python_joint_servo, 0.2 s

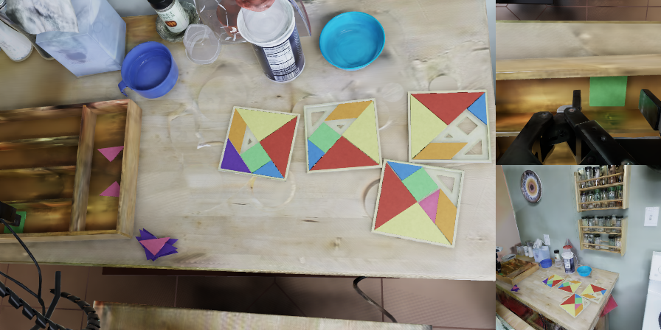R joints 60 18 -1 -127 -1 144 58, 280 468 52, -1 -3 -100, -3 100 -3, 60. Camera 144 -205 856, 28 24 -93, 7 -97 -23
arm.servo_j([1.041, 0.319, -0.010, -2.210, -0.019, 2.511, 1.007])
arm.gripper.move(0.060)

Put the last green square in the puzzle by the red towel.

arm.servo_j([1.037, 0.354, -0.010, -2.213, -0.018, 2.573, 1.004])
